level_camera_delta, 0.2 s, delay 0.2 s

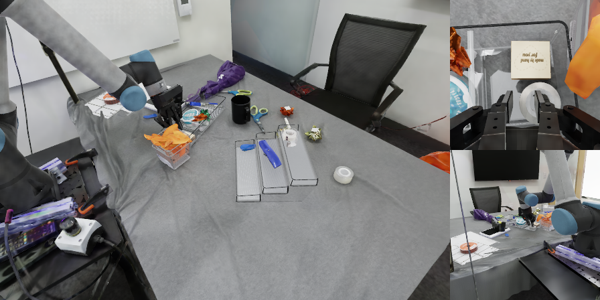R -228 567 763, 28 93 -22, -53 -4 -85, 27. Camera 611, -4 67 74, 100 6 0

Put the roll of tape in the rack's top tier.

R497504499499500501499
